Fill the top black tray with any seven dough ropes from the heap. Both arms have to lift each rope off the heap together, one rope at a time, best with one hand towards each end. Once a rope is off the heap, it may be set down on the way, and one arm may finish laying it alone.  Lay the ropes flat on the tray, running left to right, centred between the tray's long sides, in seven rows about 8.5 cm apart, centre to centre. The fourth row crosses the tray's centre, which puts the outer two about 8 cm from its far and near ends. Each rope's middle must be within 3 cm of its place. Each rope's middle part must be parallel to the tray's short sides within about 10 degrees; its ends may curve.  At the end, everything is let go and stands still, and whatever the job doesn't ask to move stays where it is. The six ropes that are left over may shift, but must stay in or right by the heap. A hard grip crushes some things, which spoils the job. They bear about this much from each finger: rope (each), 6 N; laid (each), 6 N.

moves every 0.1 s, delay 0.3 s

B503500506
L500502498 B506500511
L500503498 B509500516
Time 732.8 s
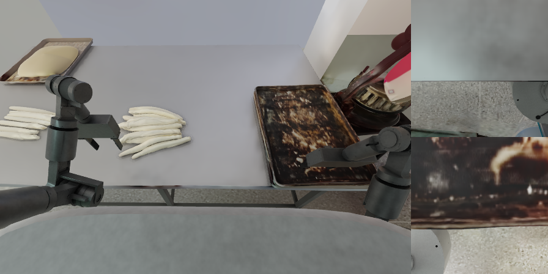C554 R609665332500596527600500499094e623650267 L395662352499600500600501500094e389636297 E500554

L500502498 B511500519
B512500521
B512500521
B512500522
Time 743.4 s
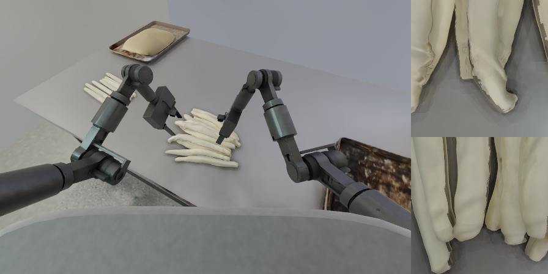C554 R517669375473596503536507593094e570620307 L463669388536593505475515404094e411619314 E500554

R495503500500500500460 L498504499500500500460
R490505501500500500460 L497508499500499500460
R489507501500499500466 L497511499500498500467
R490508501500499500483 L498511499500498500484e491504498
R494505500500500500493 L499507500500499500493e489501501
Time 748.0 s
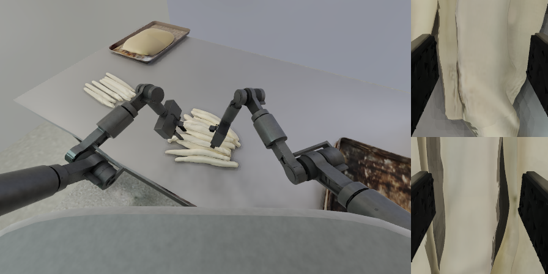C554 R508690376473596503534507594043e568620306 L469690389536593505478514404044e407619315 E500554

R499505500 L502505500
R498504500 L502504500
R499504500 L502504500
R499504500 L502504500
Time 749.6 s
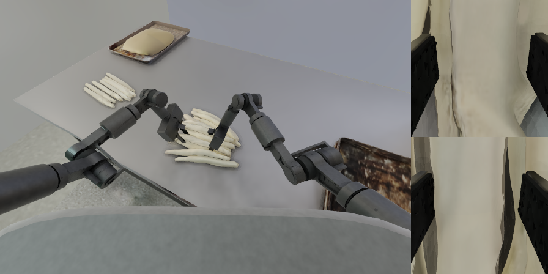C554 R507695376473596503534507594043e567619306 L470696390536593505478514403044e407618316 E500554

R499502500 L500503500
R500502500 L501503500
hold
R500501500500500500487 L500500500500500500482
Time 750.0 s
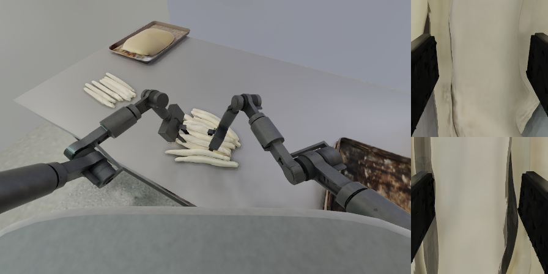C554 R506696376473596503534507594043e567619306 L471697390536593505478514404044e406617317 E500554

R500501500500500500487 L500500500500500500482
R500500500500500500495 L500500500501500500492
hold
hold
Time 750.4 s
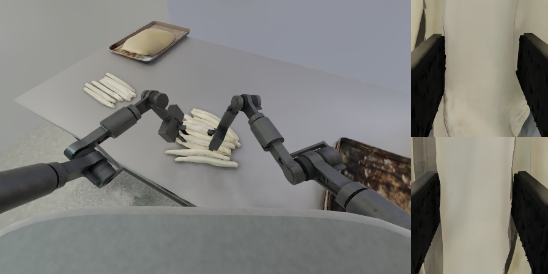C554 R506696376473596503534507594033e567619306 L471697390536593505478514403029e406617317 E500554

hold
hold
hold
hold
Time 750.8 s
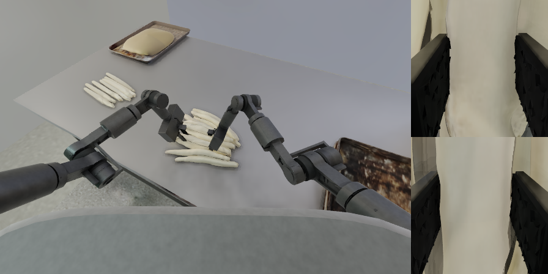C554 R507696376473596503534507594032e567619306 L471697390536593506478515404028e406617317 E500554

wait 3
R500494501 L501495500
R499489500 L501489500
R499487501 L501486501
R500486502 L501486501
R501486503 L502486501
R502487503501500500500 L503487502501499500500
R503487504502499500500 L503487503
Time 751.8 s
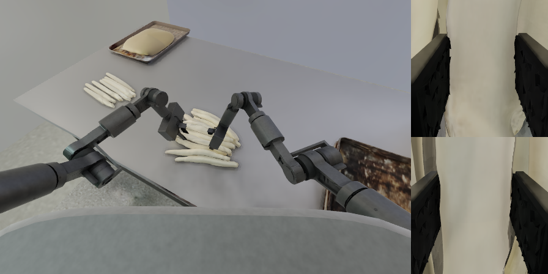C554 R507692376474596502534507594032e567619306 L472692390536593506478515404028e406617317 E500554

R504488505502498499500 L504487503502499499500
R505488506502498499500 L504488503503499499500
R505488507502499500500 L504489504502499500500
R505489507503499500500 L505489504502498500500e497496503
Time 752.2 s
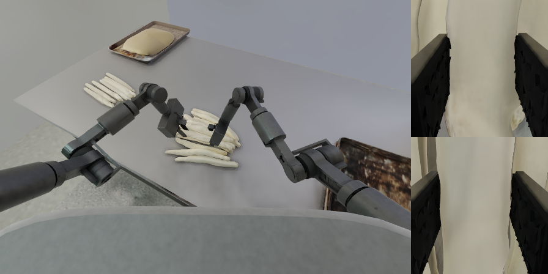C554 R508687377474597504533505594032e567618307 L472686392536593508480517404028e405616317 E500554

R506489507503498500500 L506490504502498499500e495498502
R506490507502498499500 L505489504503499499500
R506490507502498499500 L505489505503498500500
R506489507503498500500 L505489505503498500500
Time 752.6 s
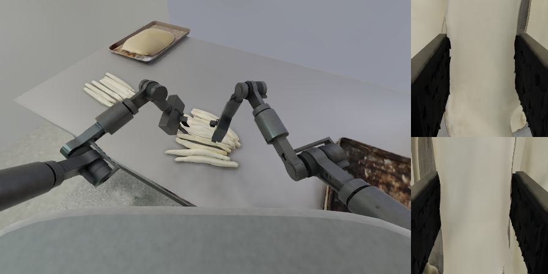C554 R510682380474596507531501595032e569618308 L474682393537592512482520404028e404616318 E500554

R506489507503498500500 L505489504
R505490507503498500500 L505490504502499499500
R505490507503498499500 L505489505503498499500
R506489507 L505489504503498500500
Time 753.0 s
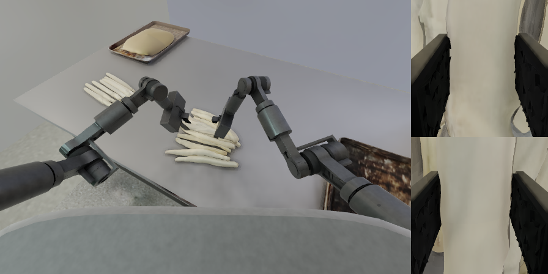C554 R513677383475596510528498596032e570617309 L476677395537591517485524404028e404615318 E500554

R506488507502499500500 L506489505502498500500
R506489507502498500500 L506489505502499500500
R505490507502498500500 L506489505502499499500
R505489507 L505489505
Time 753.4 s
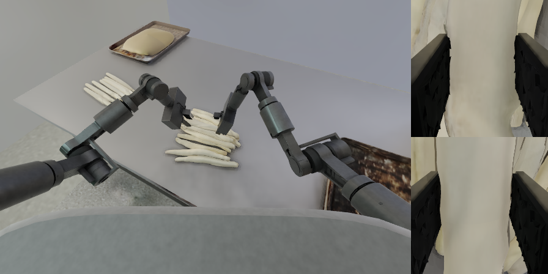C554 R515673386476596512526494596032e572616311 L479672397537591521488527404028e404615318 E500554

R506489506502499500500 L505489505502499500500
R503493504 L503494503
R500498501 Le496497502
Le496497503
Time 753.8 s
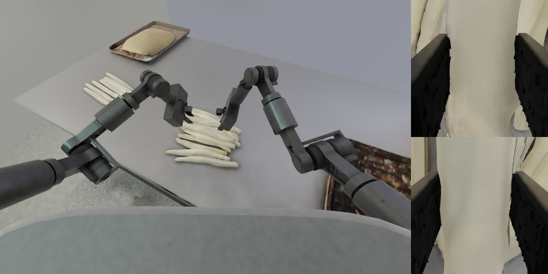C554 R518668389475596515524491597032e573615312 L481668399537590524489530405028e405614319 E500554

hold
hold
hold
B499496496
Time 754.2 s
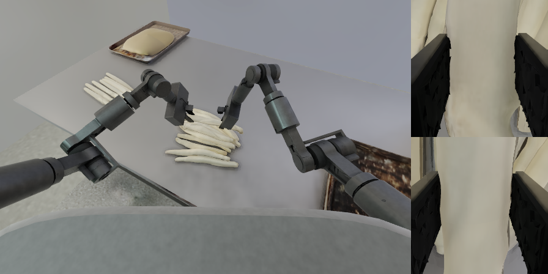C554 R518668389476596515524491597032e574614312 L481667399537590524489530405028e405613320 E500554

B497492492
B496487489
B494484488
B494483487
B493483486
B493483486
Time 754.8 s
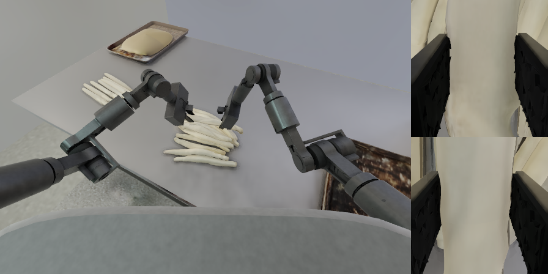C554 R518668389475596515524491597032e574614312 L481667399537590524489530405028e405613320 E500554

B493483486
B493483486
B493483486
B494483486
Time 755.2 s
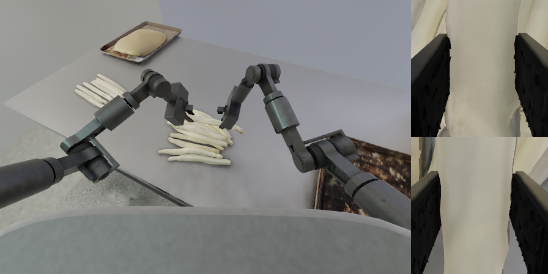C554 R518668389475596515524491597032e574614312 L481667399537590524489530405028e405613320 E500554

B494483486
B494483486
B494483486
B494482486
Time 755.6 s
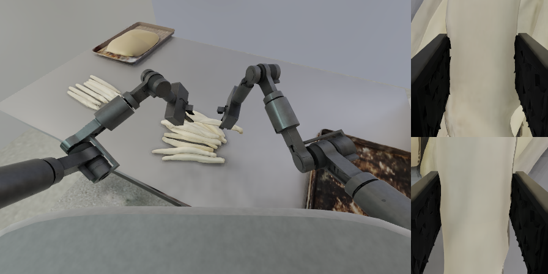C554 R518668389475596515524491597032e574614312 L481667399537590524489530405028e405613320 E500554

B494482486
B494482486
B494482486
B495483487
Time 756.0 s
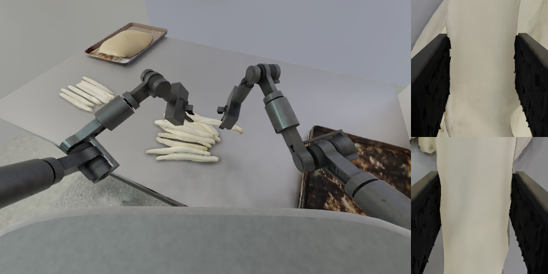C554 R518668389475596515524491597032e574614312 L481667399537590524489530405028e405613320 E500554

B495483487
B495483487
B495483486
B495482486
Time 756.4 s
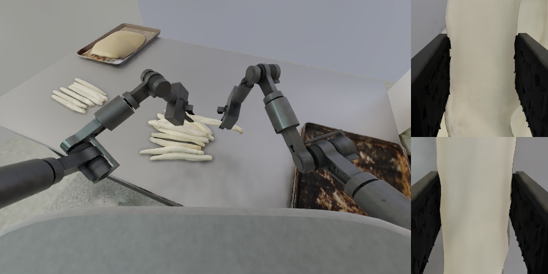C554 R518668389475596515524491597032e574614312 L481667399537590524489530405028e405613320 E500554

B495482486
B495482486
B495482486
B495482486
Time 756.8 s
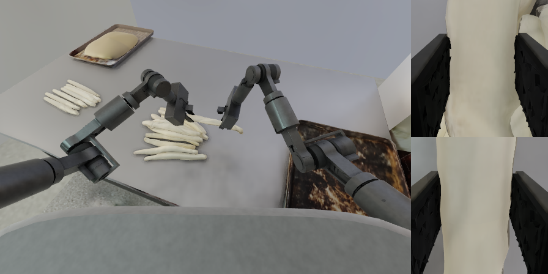C554 R518668389475596515524491597032e574614312 L481667399537590524489530405028e405613320 E500554

B495482486
B496482486
B496482486
B496482486
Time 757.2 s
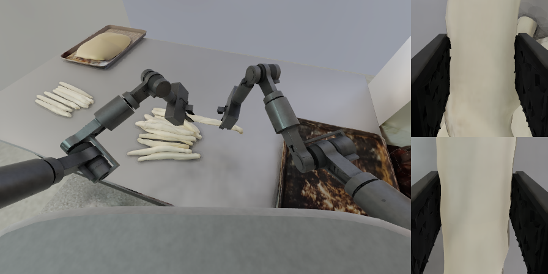C554 R518668389475596515524491597032e574614312 L481667399537590524489530405028e405613320 E500554

B496482487
B496482487
B496483487
B496483486
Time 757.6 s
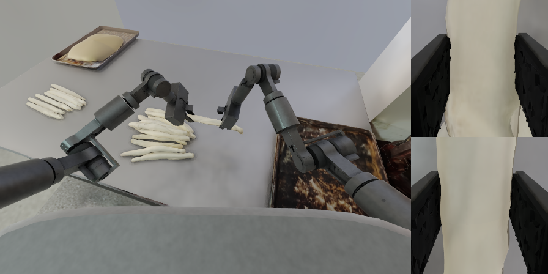C554 R518668389475596515524491597032e574614312 L481667399537590524489530405028e405613320 E500554

B496483486
B496482486
B496482486
B496482486
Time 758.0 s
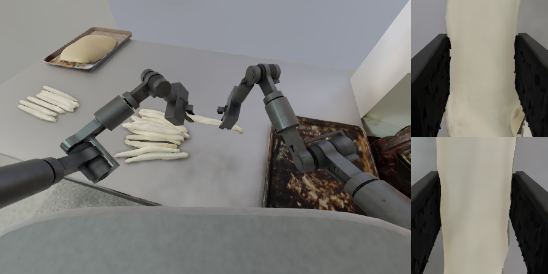C554 R518668389475596515524491597032e574614312 L481667399537590524489530405028e405613320 E500554

B497482486
B497482486
B498482486
B498482486
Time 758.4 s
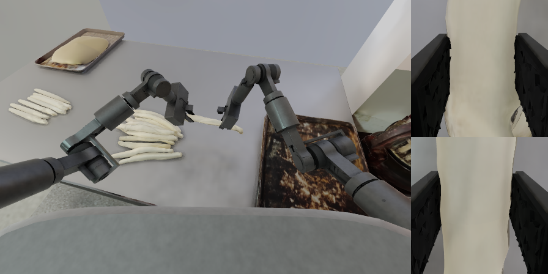C554 R518668389475596515524491597032e574614313 L481667399537590524489530405028e405613320 E500554

B498482486
B498482487
B498482487
B498482486
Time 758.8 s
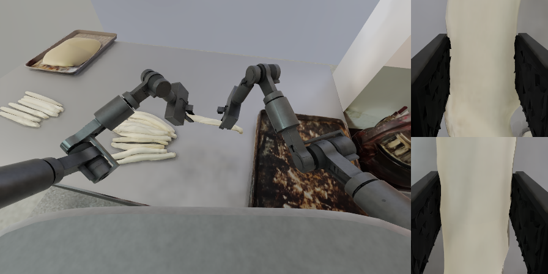C554 R518668389475596515524491597032e574614312 L481667399537590524489530405028e405613320 E500554

B497482486
B497481486
B497481486
B498481486
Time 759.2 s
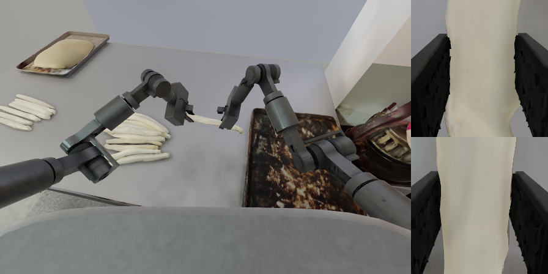C554 R518668389475596515524491597032e574614312 L481667399537590524489530405028e405613320 E500554

B498482486
B498482486
B498482486
B499482487
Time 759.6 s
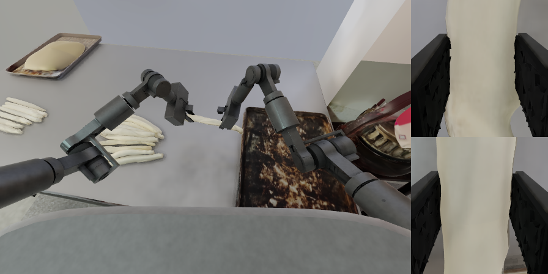C554 R518668389475596515524491597032e574614312 L481667399537590524489530405028e405613320 E500554

B499482487
B499482487
B499482486
B499482486
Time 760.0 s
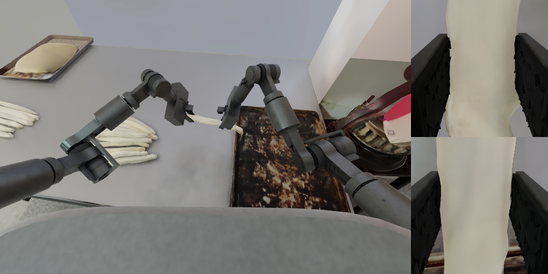C554 R518668389475596515524491597032e574614312 L481667399537590524489530405028e405613320 E500554

B499481486
B500481486
B500481486
B500482486
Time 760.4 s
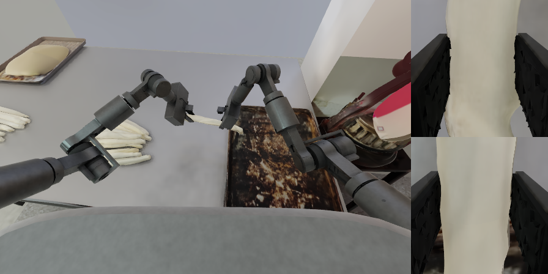C554 R518668389475596515524491597032e574614312 L481667399537590524489530405028e405613320 E500554

B499482486
B499482486
B499482486
B500482486
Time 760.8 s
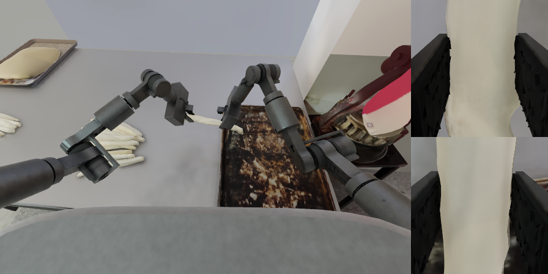C554 R518668389475596515524491597032e574614312 L481667399537590524489530405028e405613320 E500554

B500482486
B500482487
B501481487
B501481486
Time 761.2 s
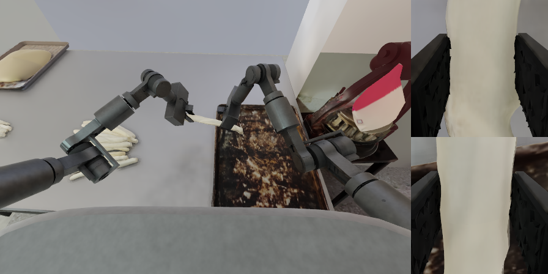C554 R518668389475596515524491597032e574614312 L481667399537590524489530405028e405613320 E500554

B501481486
B501482486
B501482486
B501482486
